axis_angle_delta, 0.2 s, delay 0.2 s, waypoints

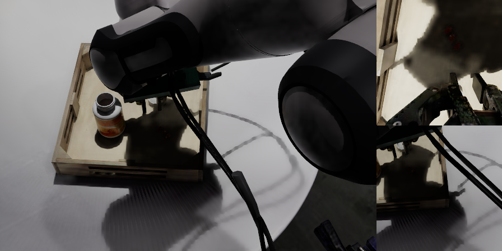R 674 41 33, -2 3 -100, 36 93 2, 27. Camera 160 278 806, 47 -30 -83, -54 -84 0

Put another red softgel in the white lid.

position: -3.5 0.7 0.3; rotation: -0.05 -0.04 1.00 23.6; gripper: 2.8
